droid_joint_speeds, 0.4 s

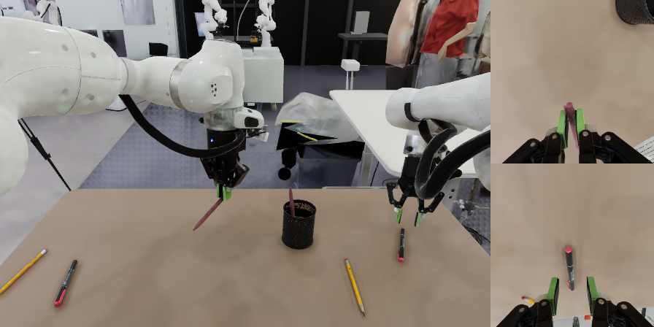R joints 0 42 -8 -72 14 87 16, 616 -430 51, -43 20 -88, -41 -91 0, 34. L joints -25 29 -9 -77 5 103 6, 586 47 156, -6 2 -100, -61 -79 2, 9. Camera -108 -11 593, 89 1 -46, 1 -100 -1

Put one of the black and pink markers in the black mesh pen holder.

[0.00, 0.00, 0.00, 0.00, 0.00, 0.00, 0.00, 0.58, -0.01, -0.35, -0.09, -0.44, -0.12, 0.82, -0.04, 1.00]
